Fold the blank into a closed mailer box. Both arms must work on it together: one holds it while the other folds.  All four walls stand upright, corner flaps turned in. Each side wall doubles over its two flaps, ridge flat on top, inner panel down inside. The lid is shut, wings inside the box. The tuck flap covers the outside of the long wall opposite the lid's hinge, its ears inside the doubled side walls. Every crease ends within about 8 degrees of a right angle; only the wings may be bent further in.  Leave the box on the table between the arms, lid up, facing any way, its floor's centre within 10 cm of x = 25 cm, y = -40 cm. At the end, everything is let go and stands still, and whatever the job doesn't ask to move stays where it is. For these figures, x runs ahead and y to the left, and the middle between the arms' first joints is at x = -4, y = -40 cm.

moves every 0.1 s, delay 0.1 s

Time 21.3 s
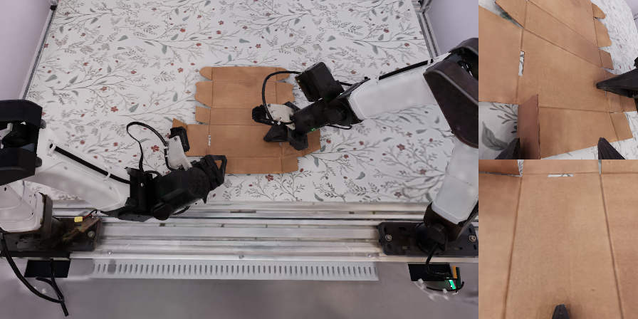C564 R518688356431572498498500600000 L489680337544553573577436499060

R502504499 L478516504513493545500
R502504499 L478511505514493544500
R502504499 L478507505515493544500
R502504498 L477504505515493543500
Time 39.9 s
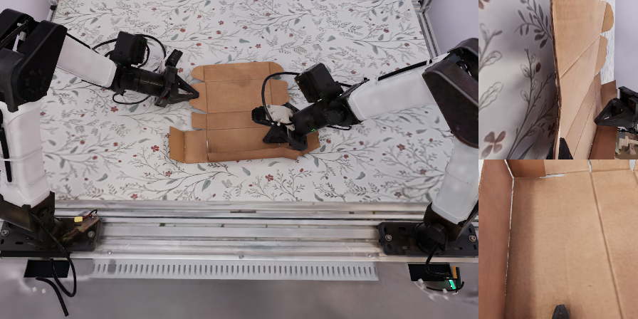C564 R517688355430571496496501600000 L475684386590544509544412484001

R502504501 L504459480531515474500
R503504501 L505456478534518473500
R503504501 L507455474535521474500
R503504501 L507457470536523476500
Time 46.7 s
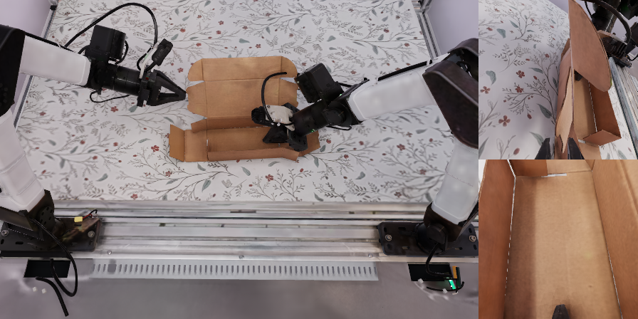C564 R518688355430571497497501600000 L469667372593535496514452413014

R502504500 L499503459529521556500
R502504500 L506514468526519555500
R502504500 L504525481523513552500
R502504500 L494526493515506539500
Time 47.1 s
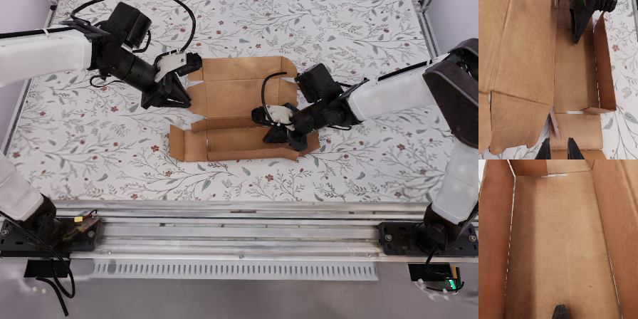C564 R518688355430571497497501600000 L474662362567574497510488401014

R502504500 L489520500508501525500
R502504500 L485517503502499515500
R502504500 L487514503499498509500
R502504500 L493511502498499506500
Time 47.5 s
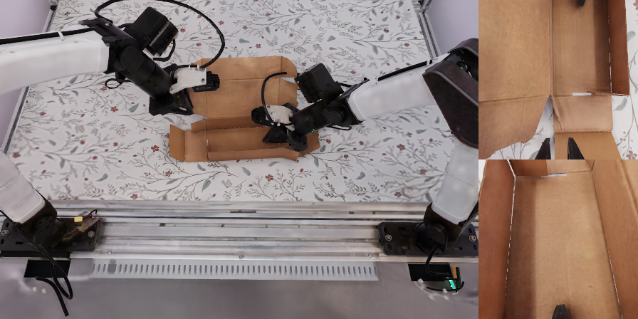C564 R518688355430571497497501600000 L474666361547588504507501400014

R502504500 L496509501498499504500
R502504500 L497507500498500503500
R502504500 L499502501
R502504500 L501498501
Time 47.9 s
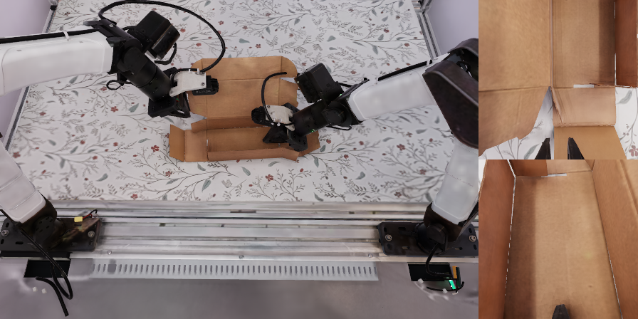C564 R518688355430571497497501600000 L472669361543590503508500400014

R502504500 L502497501
R502504500
R502504500
R502504500
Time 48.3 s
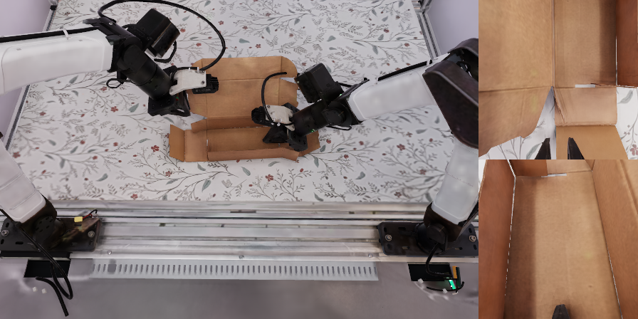C564 R518688355430571497497501600000 L472668361543590503508500400014

R502504500 L504511505499500499486
R502504500 L507522511499500499486
R502504500 L507524511499500499494
R502504500 L506519510
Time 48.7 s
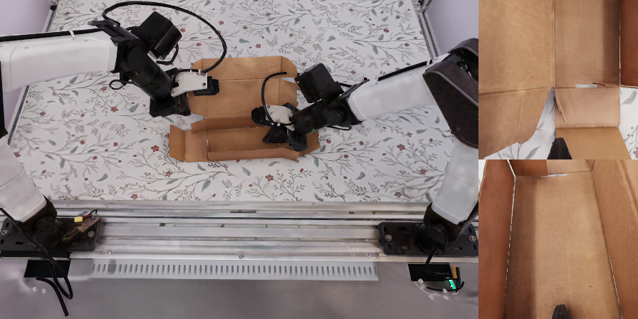C564 R518688355430571497497501600000 L472672362541591501508498400000

R502504500 L506513507503500497500
R502504500 L506514505503500496500
R502504500 L503519501502500497500
R502504500 L501523497
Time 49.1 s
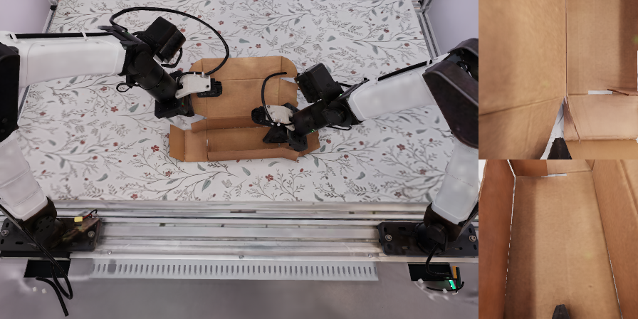C564 R518688355430571497497501600000 L474676365542591503508500400000

R502504500 L501518492
R502504500 L503511490
R502504500 L505506486
R502504500 L507503484
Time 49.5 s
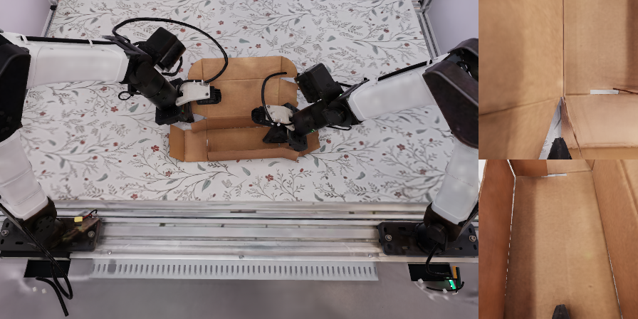C564 R518688355430571497497501600000 L473681363542591503508499400000

R502504500 L511499484
R502504500 L514496485
R502504500 L515494490
R502504500 L515494492502498498500
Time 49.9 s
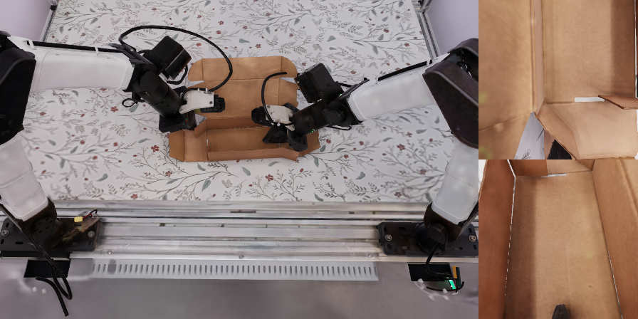C564 R518688355430571497497501600000 L475683359542591501506498400000

R502504500 L516494495502498498500
R502504500 L516494498502498498500
R502504500 L514494500502498498500
R502504500 L511494502502498498500
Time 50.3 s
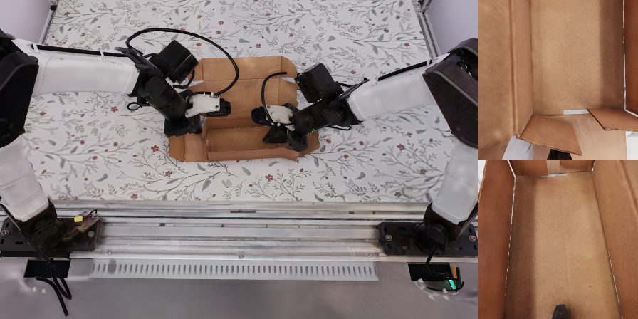C564 R518688355430571497497501600000 L479683357542591501506498400000

R502504500 L502489498501498498500
R502504500 L494484493
R502504500 L483471486501498497500
R502504500 L473457478501498495500
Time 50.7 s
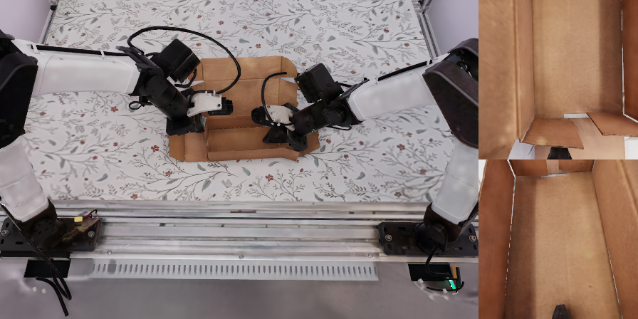C564 R518688355430571497497501600000 L479681357542591501506499400000

R502504500 L471460479501499494500
R502504500 L474470485500499495500
R502504500 L481487489498500496500
R502504500 L484499488496501499500
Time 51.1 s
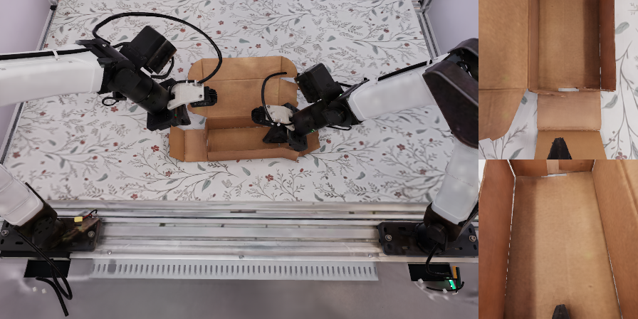C564 R518688355430571497497501600000 L472669355547588507509503400000

R502504500 L487499488496502498500
R502504500 L489494490498502497500
R502504500 L491491491499502496500
R502504500 L491491490499502496500
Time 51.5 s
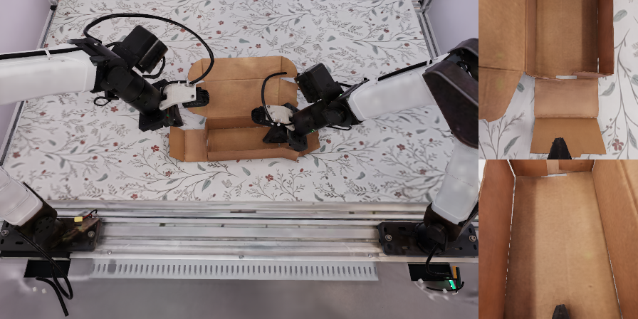C564 R518688355430571497497501600000 L468669354546589505509501400000

R502504500 L492493490498502496500
R502504500 L494496490498502497500
R502504500 L497497490498501497500
R502504500 L498498490498501498500
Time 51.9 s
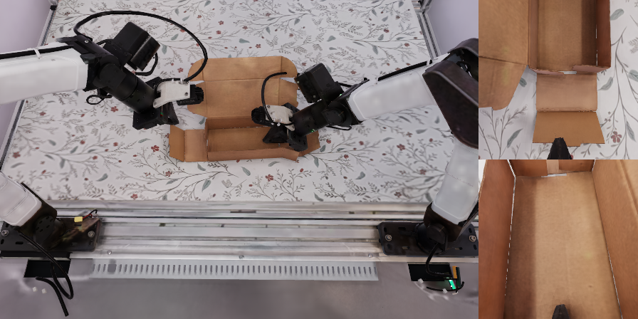C564 R518688355430571497497501600000 L466667354547588505509501400000

R502504500 L499498490498501498500
R502504500 L499498491499501497500
R502504500 L500498492
R502504500 L501498495
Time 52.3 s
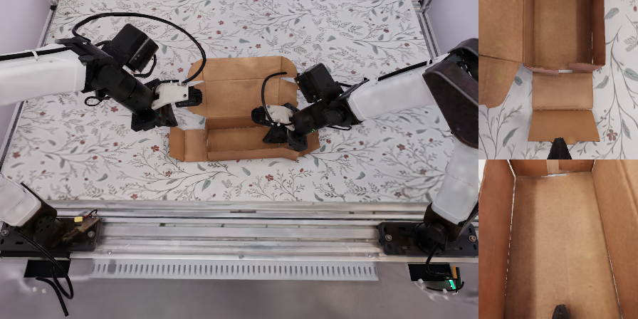C564 R518688355430571497497501600000 L466667352548588504508500400000

R502504500 L502498499
R502504500 L502499501
R502504500 L502500502
R502504500 L502500502
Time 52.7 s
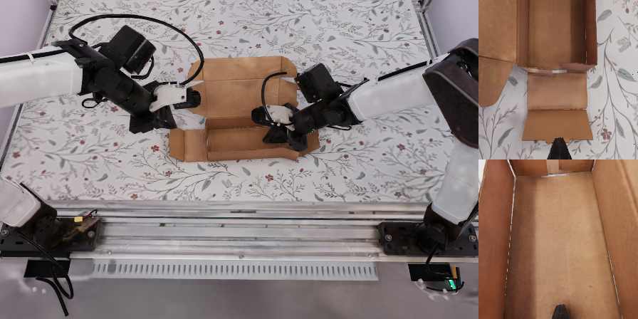C564 R518688355430571497497501600000 L466667351549587503508499400000

R502504500 L501500502
R502504500
R502504500
R502504500
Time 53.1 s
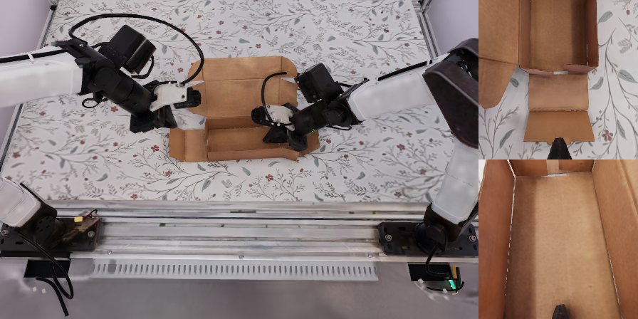C564 R518688355430571497497501600000 L466667351550587504508500400000

R502504500
R502504500 L497502500494483496536
R502504500 L493504501488466492536
R502504500 L490504501483451487528
R502504500 L491499506482442484500
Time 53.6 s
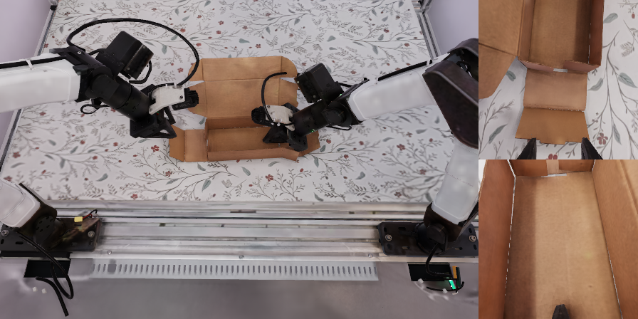C564 R518688355430571497497501600000 L464669349551586506522493403035

R502504500 L493495511482438482500
R502504500 L494495514482435482500
R502504500 L493497515481434483500
R502504500 L492499516481432484500
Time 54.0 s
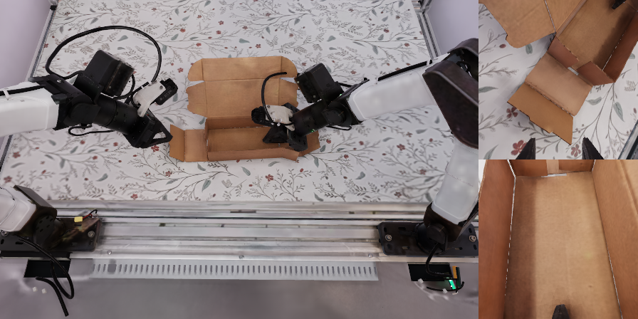C564 R518688355430571497497501600000 L461670348557580520566471431036

R502504500 L494508515481432484500
R502504500 L495518515482432484500
R502504500 L495516515488448488500
R502504500 L496508516494464491500
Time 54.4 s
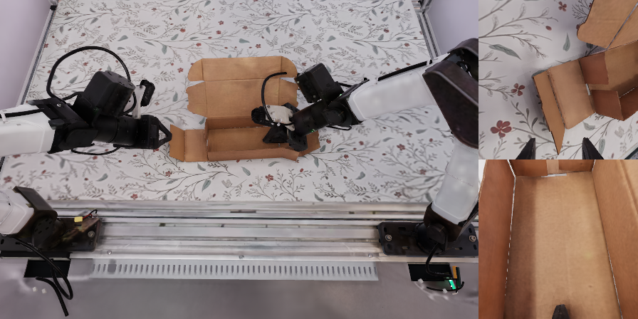C564 R518688355430571497497501600000 L460674348550579535586452484036

R502504500 L501505518499478495500
R502504500 L506510515502487497500
R502504500 L509518510502492500500
R502504500 L511522508502494501500
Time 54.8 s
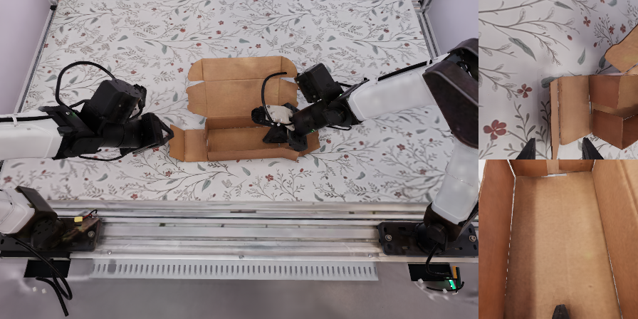C564 R517688355430571497497501600000 L461677350547578541584446504036

R502504500 L512520509503495500500
R502504500 L513517511505495500500
R502504500 L509511510505495499500
R502504500 L505504510505496500500
